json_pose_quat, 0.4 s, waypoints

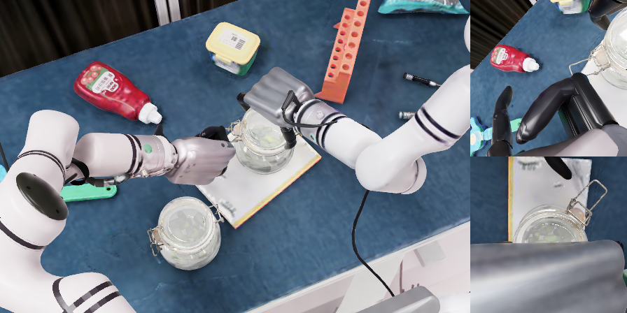R 432 -43 109, -4 19 -98, 93 37 4, 88, tips -18 77 136, -28 151 144, -26 81 86, -41 79 74, -58 83 60. L 450 92 119, 68 -1 -73, -49 -75 -45, 103, tips 6 68 145, 15 157 148, 22 81 90, 34 79 73, 52 87 62. Camera -1 195 1030, 40 -16 -90, -38 -93 0
{"right": {"position": [0.432, -0.043, 0.109], "rotation": [0.069, -0.556, -0.826, -0.067], "gripper": 0.088, "thumb": [-0.018, 0.077, 0.136], "index": [-0.028, 0.151, 0.144], "middle": [-0.026, 0.081, 0.086], "ring": [-0.041, 0.079, 0.074], "little": [-0.058, 0.083, 0.060]}, "left": {"position": [0.450, 0.092, 0.119], "rotation": [0.127, -0.870, 0.330, -0.343], "gripper": 0.103, "thumb": [0.006, 0.068, 0.145], "index": [0.015, 0.157, 0.148], "middle": [0.022, 0.081, 0.090], "ring": [0.034, 0.079, 0.073], "little": [0.052, 0.087, 0.062]}}

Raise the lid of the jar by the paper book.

{"right": {"position": [0.430, -0.052, 0.124], "rotation": [0.108, -0.536, -0.810, -0.209], "gripper": 0.078, "index": [-0.029, 0.150, 0.144]}, "left": {"position": [0.453, 0.059, 0.148], "rotation": [0.110, -0.864, 0.361, -0.333]}}
